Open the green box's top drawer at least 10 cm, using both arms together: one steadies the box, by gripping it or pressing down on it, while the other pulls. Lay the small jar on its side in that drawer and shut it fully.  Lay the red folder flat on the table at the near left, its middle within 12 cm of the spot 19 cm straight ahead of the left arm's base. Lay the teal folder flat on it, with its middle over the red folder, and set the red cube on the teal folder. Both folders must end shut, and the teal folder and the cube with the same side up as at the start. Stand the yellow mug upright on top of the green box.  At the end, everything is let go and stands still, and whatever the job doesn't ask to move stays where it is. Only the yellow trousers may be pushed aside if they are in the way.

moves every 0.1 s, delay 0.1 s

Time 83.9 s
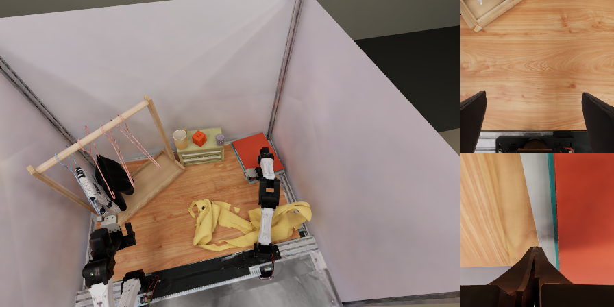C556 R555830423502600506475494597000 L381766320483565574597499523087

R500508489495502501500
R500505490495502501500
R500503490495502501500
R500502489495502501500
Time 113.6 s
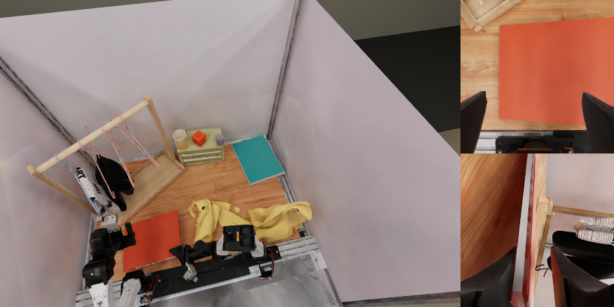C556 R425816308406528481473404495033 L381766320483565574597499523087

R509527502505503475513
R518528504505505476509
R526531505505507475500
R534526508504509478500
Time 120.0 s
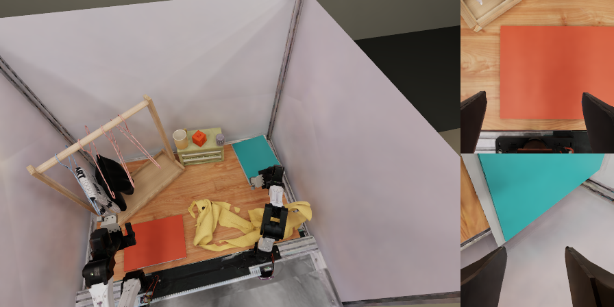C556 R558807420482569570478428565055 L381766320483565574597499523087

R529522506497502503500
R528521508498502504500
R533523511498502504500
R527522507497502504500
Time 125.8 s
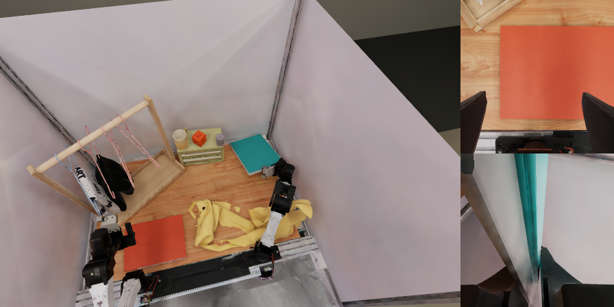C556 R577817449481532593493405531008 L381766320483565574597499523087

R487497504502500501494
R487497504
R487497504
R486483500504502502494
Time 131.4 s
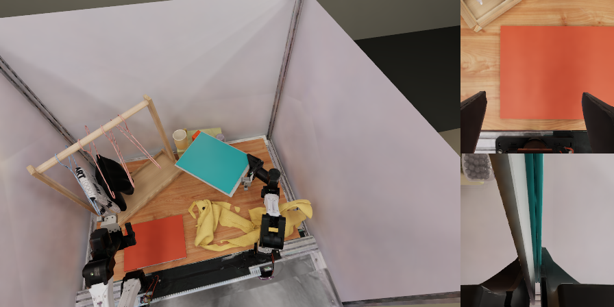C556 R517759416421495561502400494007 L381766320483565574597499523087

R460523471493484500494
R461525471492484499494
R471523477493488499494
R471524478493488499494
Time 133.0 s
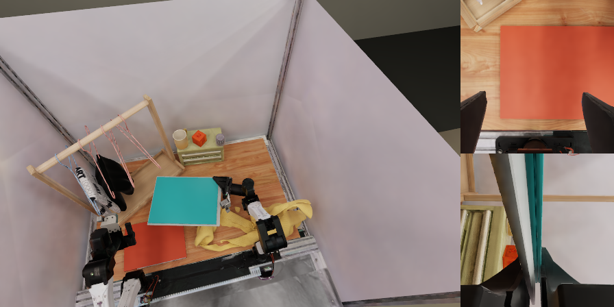C556 R474771388401499516500400496007 L381766320483565574597499523087

R475540491491500493494
R468545488491500493494
R475542489491499493494
R476542490492500493494
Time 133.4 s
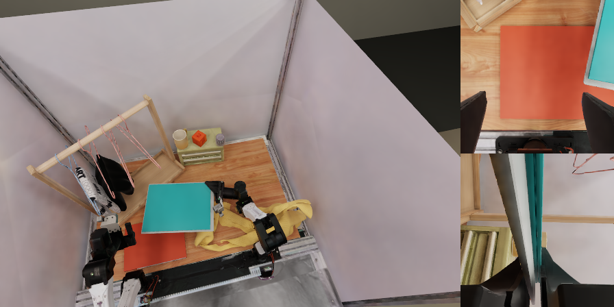C556 R464776383401502512498400497007 L381766320483565574597499523087

R475538490494500493494
R468539486494499493494
R474536487494499493494
R475533489495499494494
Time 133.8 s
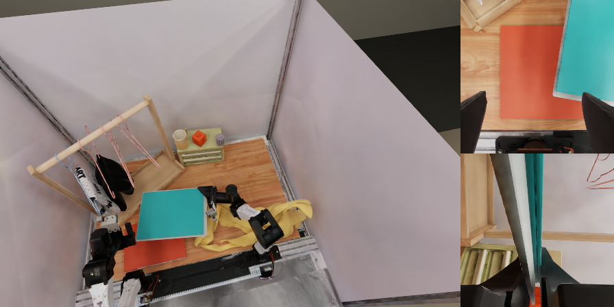C556 R455783378401506508494400499007 L381766320483565574597499523087

R475530490497500494494
R468532486497498494494
R473527489497498494494
R472522490499498495494
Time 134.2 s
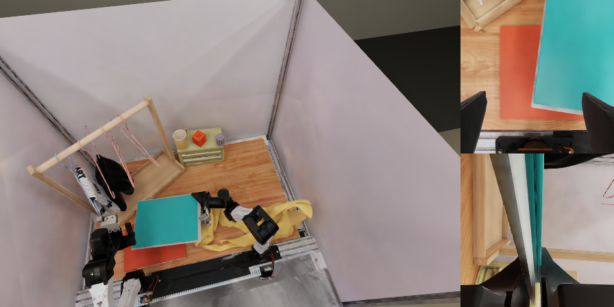C556 R445793372401512504488401503007 L381766320483565574597499523087

R471518491500498496494
R465521487500497496494
R473520489499498496494
R474522489499498496494
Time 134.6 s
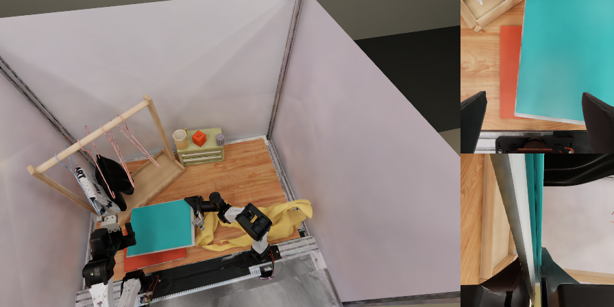C556 R435797367401515501485401502007 L381766320483565574597499523087

R474521491500498496494
R474519492500498496494
R476522491500497495494
R482521492500497495494
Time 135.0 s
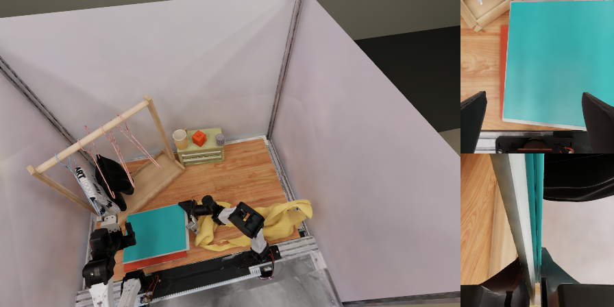C556 R429802364402517499482402502007 L381766320483565574597499523087

R485521494500497495494
R490519496500498495494
R492519495499498495494
R492518495499498495494
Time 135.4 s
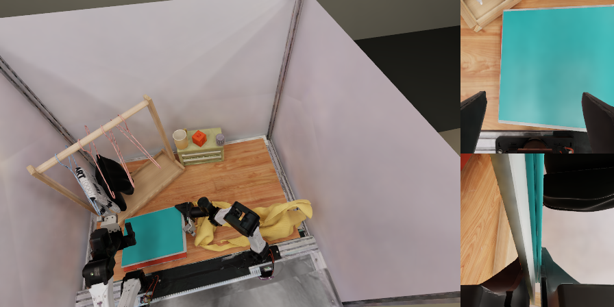C556 R424805363402520497480402500007 L381766320483565574597499523087

R492518495499498495494
R492519495499498494494
R494519495498498494494
R494519495498498494494
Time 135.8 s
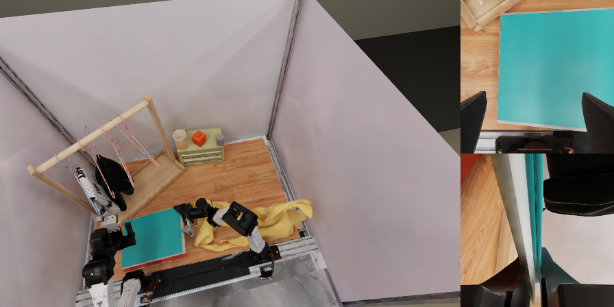C556 R422807362402521497479402499007 L381766320483565574597499523087

R494519496498498494494
R496517496498498495494
R497515497498498495494
R499513497498498496494
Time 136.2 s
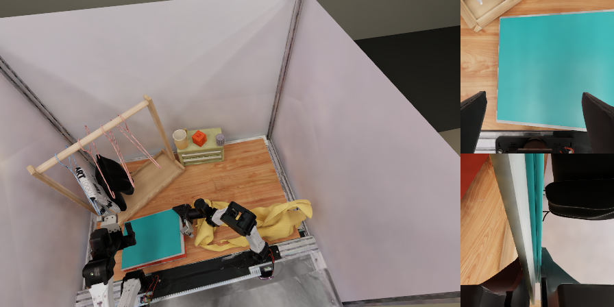C556 R421809361403523496477403499007 L381766320483565574597499523087

R499512497498498496494
R499512497498498497494
R499512497498498496494
R499511497498498497494
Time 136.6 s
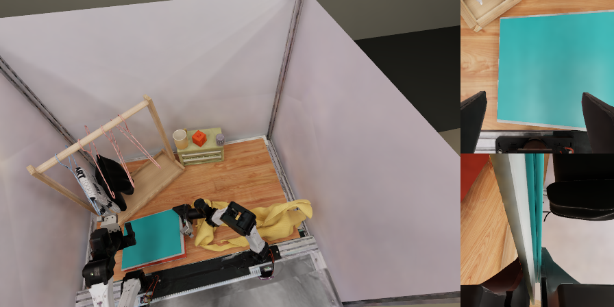C556 R421810361403524496476403499007 L381766320483565574597499523087

R500507497499498498494
R500503497
R499500497
R499499497
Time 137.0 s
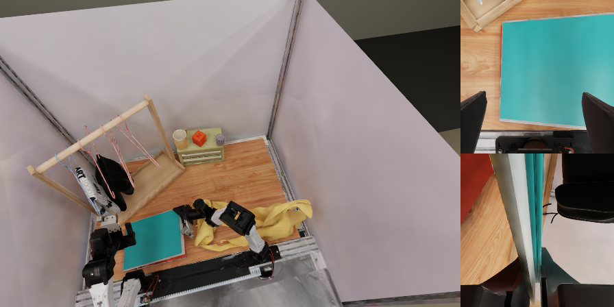C556 R421812361404526495474404500007 L381766320483565574597499523087

R499499498
hold
hold
hold
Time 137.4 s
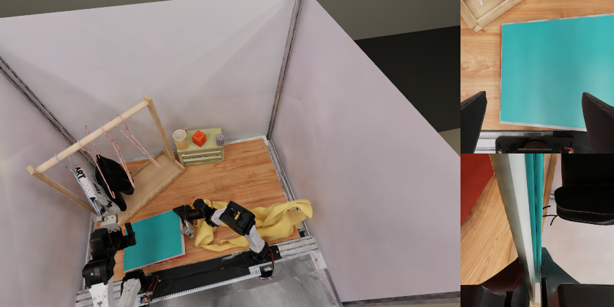C556 R421812361404526494474403500007 L381766320483565574597499523087

hold
hold
hold
R500499500500500500519
R500499500500500500519
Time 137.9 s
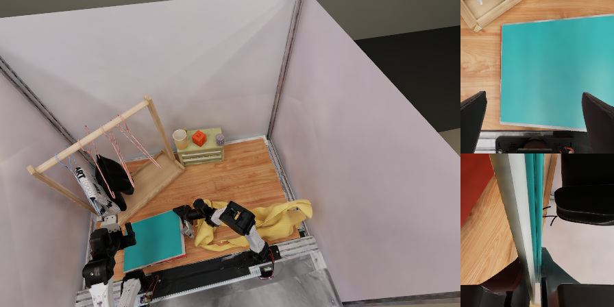C556 R421812360404526494474403500007 L381766320483565574597499523087

R500500500500501500517
R502502501
R502503501
R502503501
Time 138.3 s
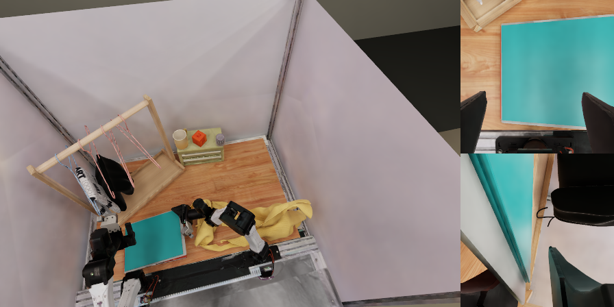C556 R420811360403525493475403500025 L381766320483565574597499523087

R502503501
R503514501500501491513
R504525501501501483513
R507533501502501476522
R510534501503501472513
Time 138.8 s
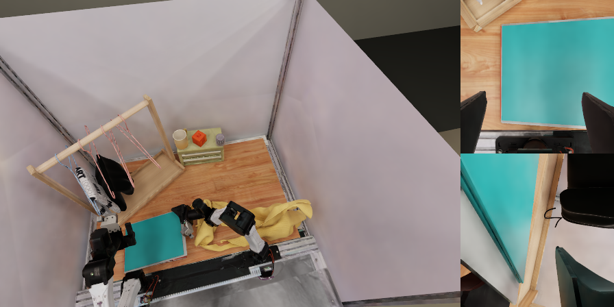C556 R420815360405531493469405500039 L381766320483565574597499523087

R519531501503501472509
R527527502503502473500
R535514503502502479500
R539503505502502485500
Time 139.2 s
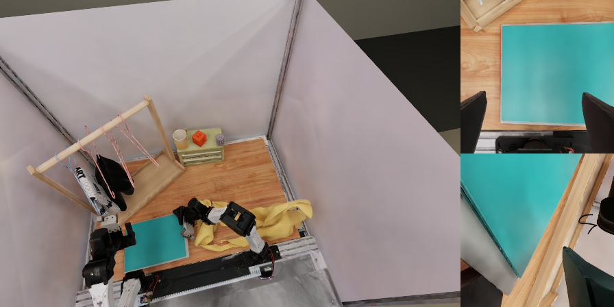C556 R425824360417555495445416500050 L381766320483565574597499523087

R542489511500504491500
R546482516498507494500
R541487514497507495500
R538488513494508497500 L510507509503502496485
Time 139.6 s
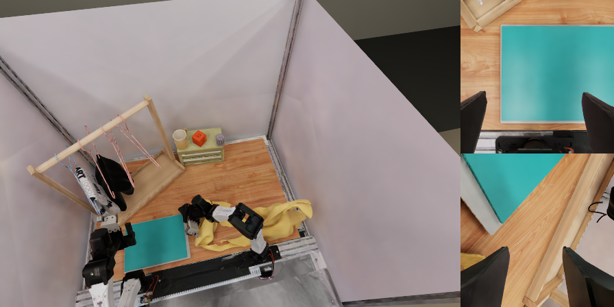C556 R433816365417556501444417501050 L381766320483565574597499523087

R538493512491508496500 L521514518506504491485
R540495512488509496500 L527519524509505488489
R538493513486512498500 L529518529511503485484
R535494511485513500500 L529513533514502484485
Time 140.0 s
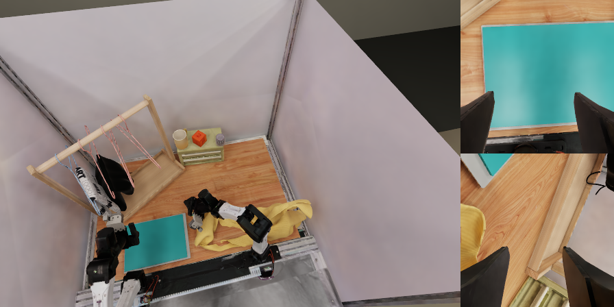C556 R441809372416554507446416509050 L388773324493564577598491516068

R531498507485513501500 L530510534515502483489
R531501507484513502500 L532509536516503483484
R530501507484514503500 L533508536516503482484
R528499509485514504500 L533506536516503482489
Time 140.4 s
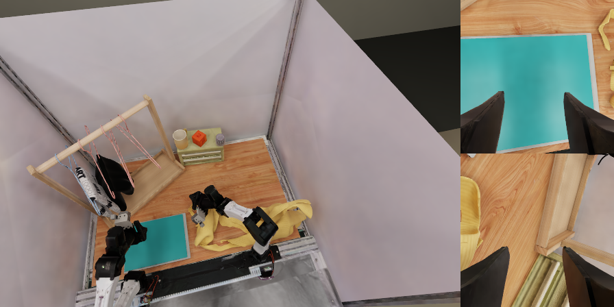C556 R447805375415552513452415522050 L395780331503558581597478513048

R526495510486515505500 L532505538515502481484
R524494511487515505500 L532503540516502481485
R524494511487515505500 L530502541515501481489
R525495512488515506500 L529502543513500481500
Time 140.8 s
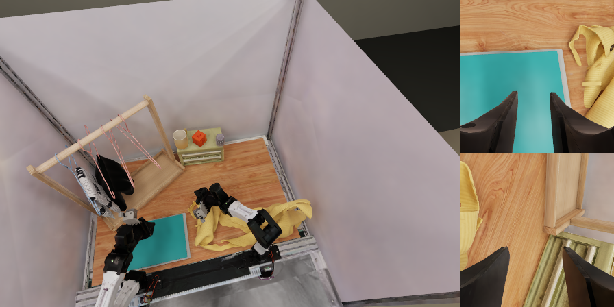C556 R453801380414547521463415538050 L405787341514548587592461507028

R525496514488516506500 L527500546513498480500
R526498514488516506500 L526497547513497479500
R524497515488516506500 L524497548512496479500
R524497515489517506500 L522494549512495479500
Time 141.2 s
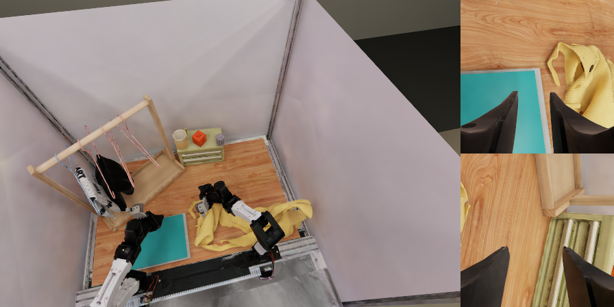C556 R458797385414542528476417550050 L412794353519543588584446507028

R524497516489517507500 L520492550511494479500
R520501512491513504500 L514487537511495483500
R520501512491513505506 L514487536511494483500
R520501513491514506506 L515487538511494483500
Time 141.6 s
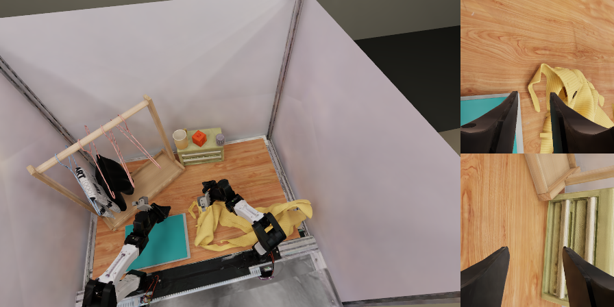C556 R461795388415539535487419557051 L416797364521537590575435509028

R521499516491515507505 L517495544509493481500
R519501513493513505500 L511494534507494485500
R518500513493513506506 L510485538510493484500
R518500513493513507506 L512475543513492483500
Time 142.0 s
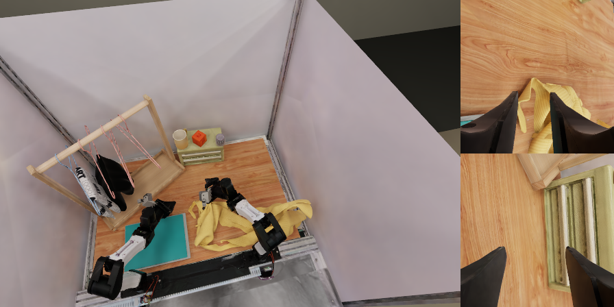C556 R464793392416534542500422563057 L421803374521535591565425514028

R520500516492515509500 L516479551513492481500
R519501514493513506500 L511483539510493485500
R518501514493513507505 L508482539510493484500
R518501515492514508505 L506478543511491483500
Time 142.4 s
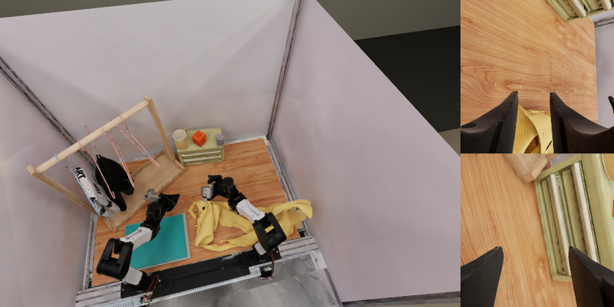C556 R466791396418530549512426566063 L425805385520529594553417514028

R519501518492515509500 L508480550511491481500
R521502520491517510505 L505486551509490480500
R521503521490517510505 L503485550509489480500
R521505521490517510500 L500481549509489481500
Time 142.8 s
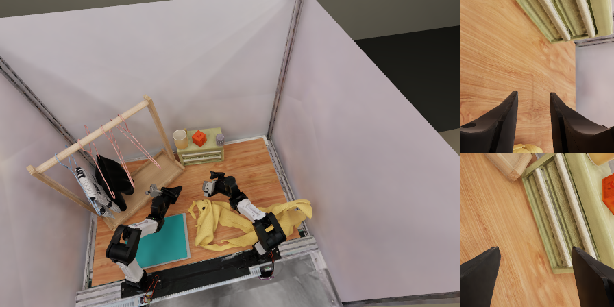C556 R469787400420524555526431567068 L427806397517523596540410515028

R521506522489517510506 L498480550509489480500
R521505523489518510506 L497482550509488480500
R520503522490517510500 L496485548508489481500
R520500524491518510505 L496488547507488481500
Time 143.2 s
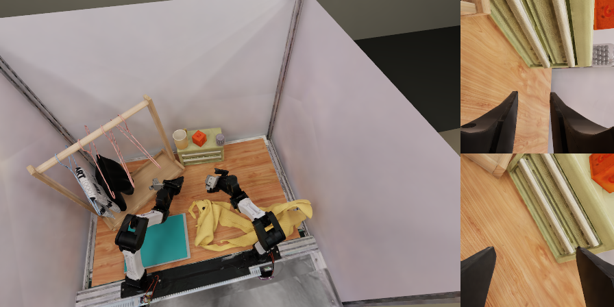C556 R473787404426521564542440569075 L428805412511516598523404513027

R520496526492518511505 L494488547506488481500
R519494526492518511500 L494487546506488481500
R521494529492519513508 L494489532505491486500
R523494532491521515508 L494493517503494491500
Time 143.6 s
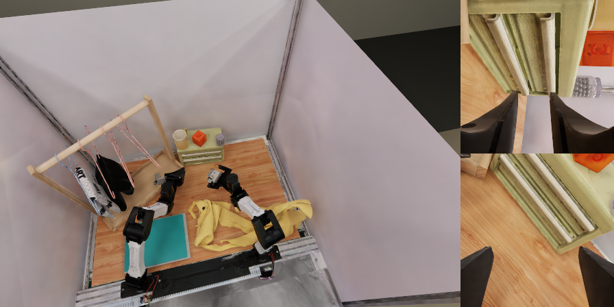C556 R476785410434518573558452566082 L427803427504509600504401509027

R524495536491523517506 L495496506501496496500
R525495539492524519500 L495494504501497498500
R524494541493523520500 L496495504501498499500
R524494543495523521500 L497495504
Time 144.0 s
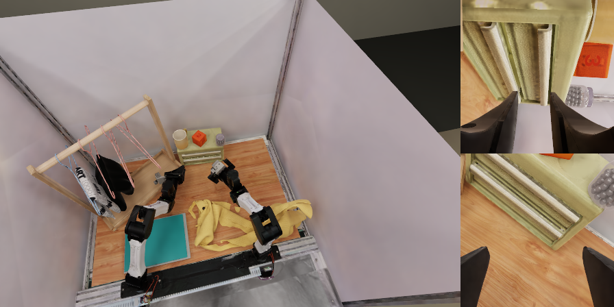C556 R480784418443515581574466558087 L427803428502509600501400509027

R523493542496522520500 L497495503
R521494538498520518500 L497497503
R519494533498518516500 L498500501
R517496524499514511500
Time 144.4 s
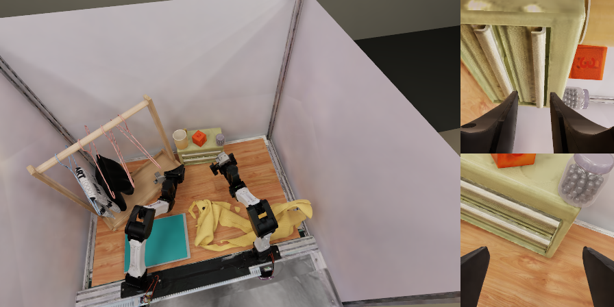C556 R483782430457509590588484544087 L427802429501508600500400508027

R517497521499512509500 L498501500
R517498519499511508500
R516499520499511507500
R516501519499511506500
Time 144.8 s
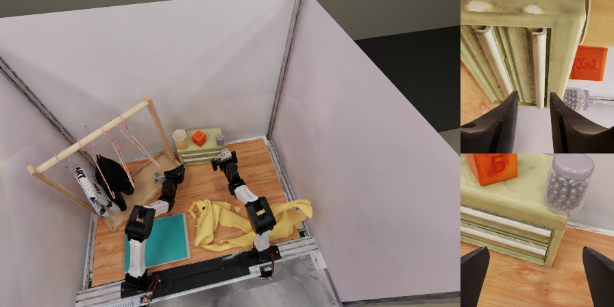C556 R484780434463506593592493537087 L426802429501508600500400508027

R515501517499510505500
R515501516499509505500
R515501516499509505500
R515501515499508504500
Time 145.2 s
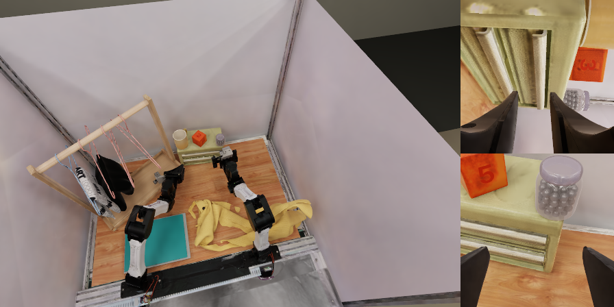C556 R485780437467504594594498533087 L426802429501509600500400509027

R514503512499507502500
R513503509499506500500
R512503507499506500500
R512503507500505499500
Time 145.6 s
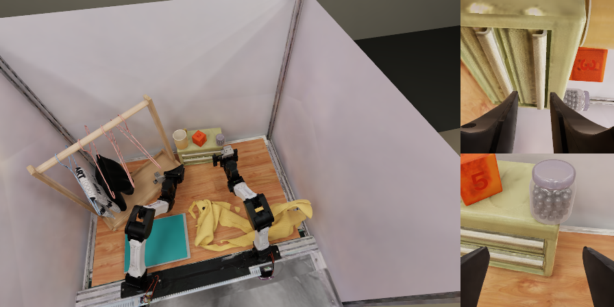C556 R486780438469504595595500531087 L426802429501509600500400509027

R511503507500505499500
R510504506500504499500
R507503504499503499500
R504501502
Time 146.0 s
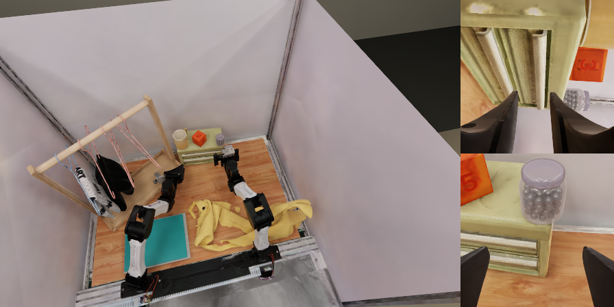C556 R488780440473504596596501527087 L426802429501509600500400509027

hold
hold
R500503499
R500503499
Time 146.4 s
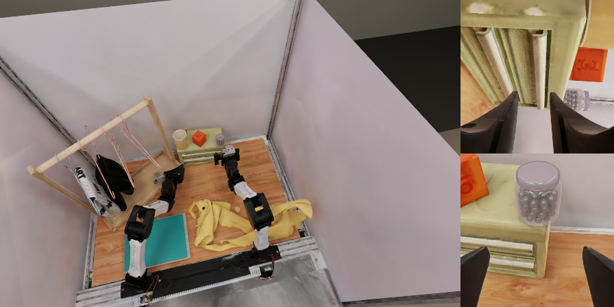C556 R488780440474503596596501526087 L426802429501509600500400509027

R500503499
R500503499
R500503499
R500502499
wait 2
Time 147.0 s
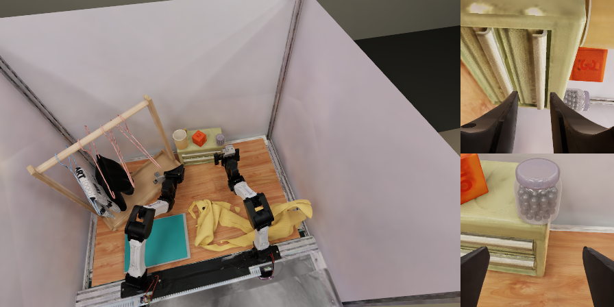C556 R489781440474504596596500526087 L426802429501509600500400509027

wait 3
L501500514501500500500
L502500526502500500500
L503500535503500500500
L502506527
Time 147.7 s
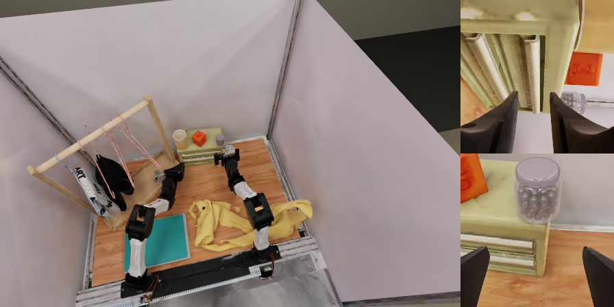C556 R489781440474505596596500526087 L426800433500506600500400506027

L502511520
L503511517498501501500
L503507519
L502507517
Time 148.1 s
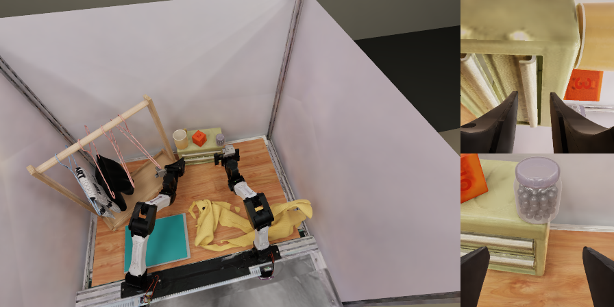C556 R489781440474505596596500526087 L426800440499504600499400504027

L502509514
L501510512
L502510511
L502509511
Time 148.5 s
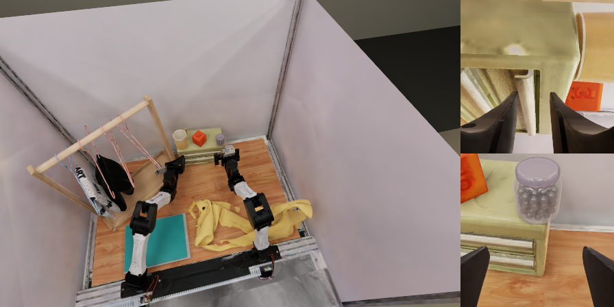C556 R489781440474505596596500526087 L425800444499504600499400504027

L502509512
L502508509
L502508506
L501508505
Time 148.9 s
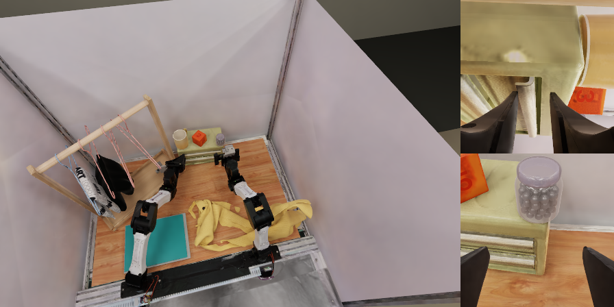C556 R489781440474505596596500526087 L426800446501504600499400504027

L500507505
L500507505
L499507504
L497505503
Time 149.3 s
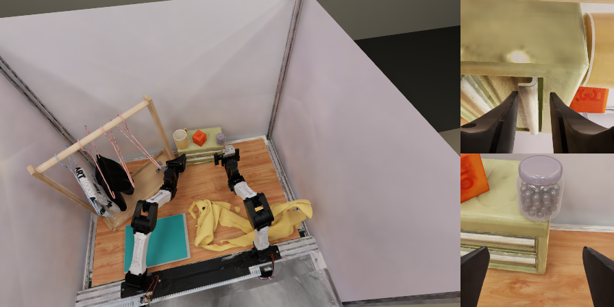C556 R489781440474505596596500526087 L427801446502505600499400505027

L498502500
hold
hold
hold
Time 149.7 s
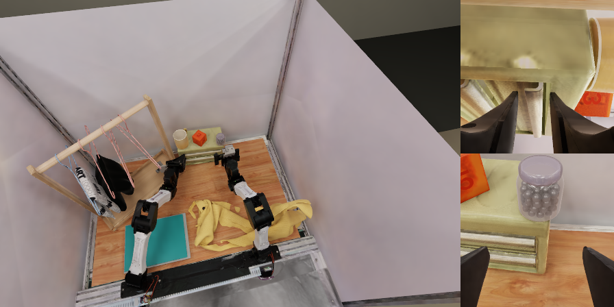C556 R489781440474505596596500526087 L426802447501506600500400506027

hold
hold
hold
R497499509497500499500
R495499518494500498500 L501500500
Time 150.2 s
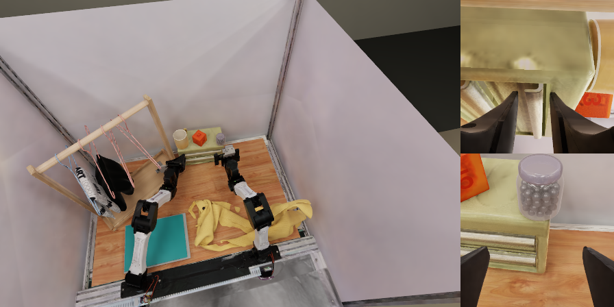C556 R489781440474505596596500526087 L426802447501506600500400506027

R493497528490501497500
R491500533488501497500
R490513532485501496500 L501500500501501500491
R491524529482501495500 L501500500501501500491
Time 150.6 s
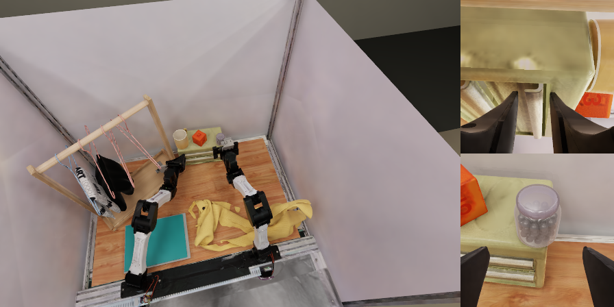C556 R487774449475509596597500525087 L426802447501506600500400506025

R491530528482500495500 L501500500501501500485
R492529526483500496500 L501499500501501500490
R493529524485500497500 L501499500501501500484
R493528523486500498500 L501500500501500500484
